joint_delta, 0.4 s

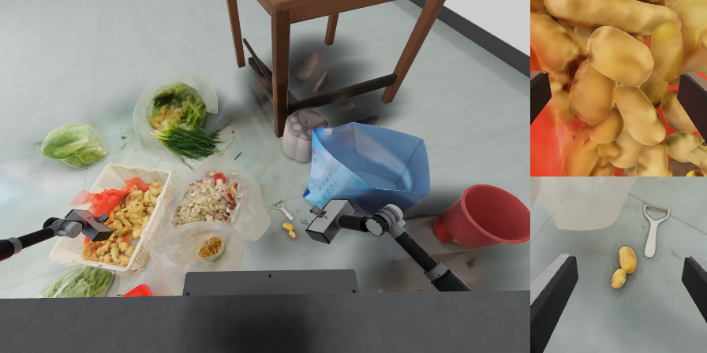R joints 104 -67 -125 -92 37 54 -19, 469 -147 286, 42 45 -79, 74 -67 1, 50. L joints -97 -44 141 -55 -50 19 24, 517 729 111, 34 5 -94, -56 -79 -24, 60. Torso joints 178. Base. Camera 145 -2 1097, 53 1 -85, -1 -100 -3

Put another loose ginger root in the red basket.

R500500500500500500500499 L472465512567424485602501 B500500500
